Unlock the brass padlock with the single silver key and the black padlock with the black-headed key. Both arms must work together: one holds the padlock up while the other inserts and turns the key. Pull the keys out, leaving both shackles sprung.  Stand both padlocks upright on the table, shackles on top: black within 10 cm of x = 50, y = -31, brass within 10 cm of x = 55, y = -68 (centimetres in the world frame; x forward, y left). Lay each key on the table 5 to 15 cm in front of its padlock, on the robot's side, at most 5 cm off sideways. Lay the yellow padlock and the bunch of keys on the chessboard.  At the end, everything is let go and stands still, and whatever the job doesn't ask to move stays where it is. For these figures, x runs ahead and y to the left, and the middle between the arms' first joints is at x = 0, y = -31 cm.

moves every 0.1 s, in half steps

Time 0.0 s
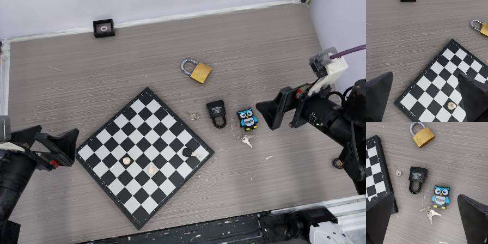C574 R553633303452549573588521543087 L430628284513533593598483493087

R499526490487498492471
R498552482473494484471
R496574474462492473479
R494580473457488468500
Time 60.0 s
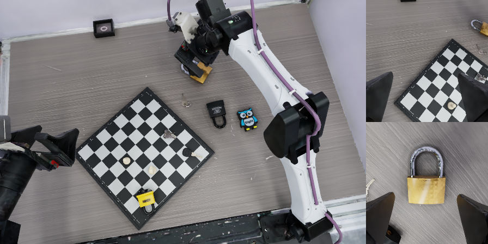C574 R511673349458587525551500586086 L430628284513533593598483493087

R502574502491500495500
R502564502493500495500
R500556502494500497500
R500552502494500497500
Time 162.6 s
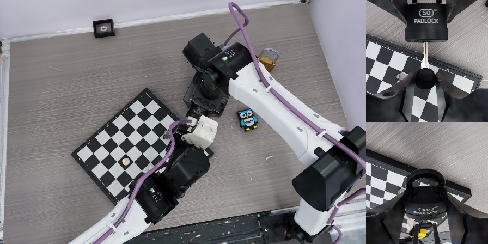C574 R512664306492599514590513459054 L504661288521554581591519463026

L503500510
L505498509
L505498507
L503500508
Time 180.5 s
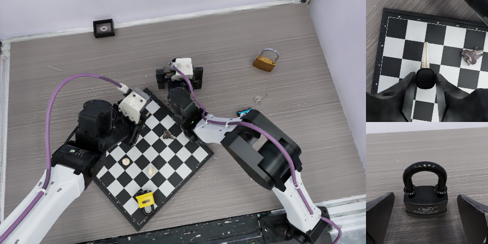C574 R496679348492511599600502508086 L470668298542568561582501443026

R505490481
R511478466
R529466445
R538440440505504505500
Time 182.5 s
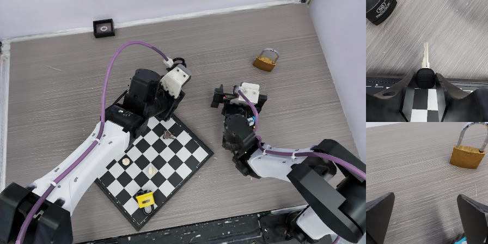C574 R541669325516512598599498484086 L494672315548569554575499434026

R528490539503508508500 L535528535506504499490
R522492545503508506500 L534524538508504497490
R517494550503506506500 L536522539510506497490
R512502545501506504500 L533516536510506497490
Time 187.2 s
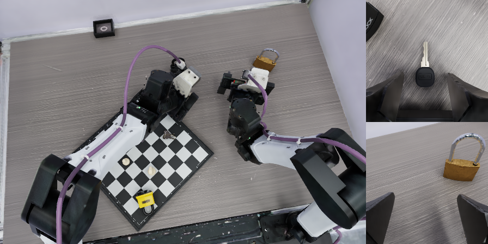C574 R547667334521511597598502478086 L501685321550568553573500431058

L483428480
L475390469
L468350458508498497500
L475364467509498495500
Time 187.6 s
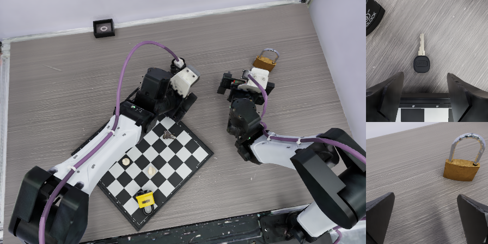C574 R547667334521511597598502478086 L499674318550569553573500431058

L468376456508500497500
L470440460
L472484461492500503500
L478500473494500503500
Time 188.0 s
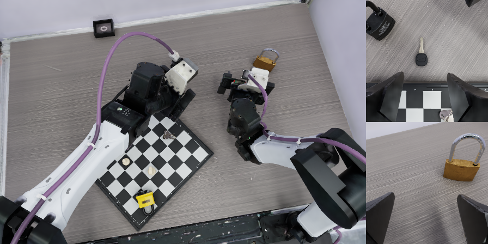C574 R547667334521511597598502478086 L498662315552566555572501431058

L481504478
L481498482
L482494486
L484490490
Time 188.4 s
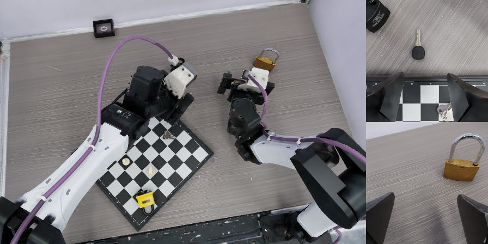C574 R547667334521511597598502478086 L497665312551569552572499431058

L490482497
L494484503
L498494502
L500504502
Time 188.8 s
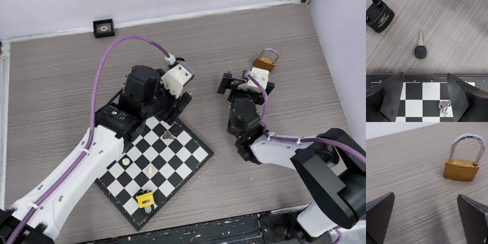C574 R547667334521511597598502478086 L496661312551567554572500431058

L500508500
L500508502
L500506502
L500504502
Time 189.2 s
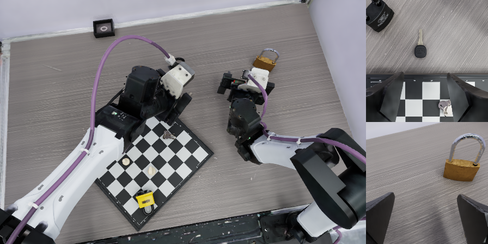C574 R547667334521511597598502478086 L496662312551567554572500431058

L500504502
L500504502
L500504502
L500504502
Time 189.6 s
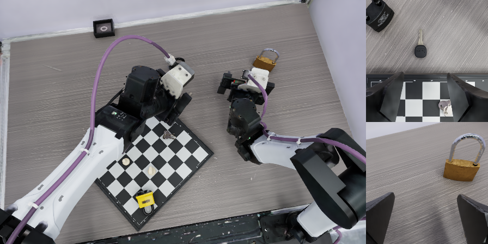C574 R547667334521511597598502478086 L495662312551567554572500431058

L502504502
L502504502
L502504502
L502504502
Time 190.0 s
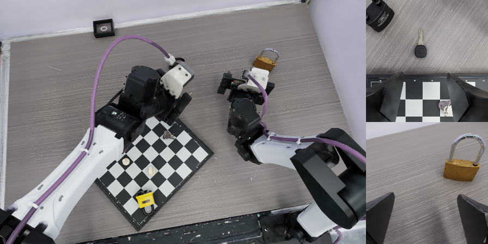C574 R547667334521511597598502478086 L495662312551567554572500431058

L502504502
L500504502
L500504502
L500504500
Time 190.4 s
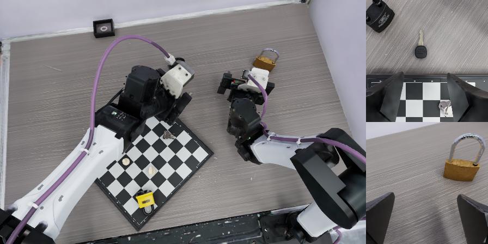C574 R547667334521511597598502478086 L496662312551567554572500431058

L500504500
hold
L500504500
done
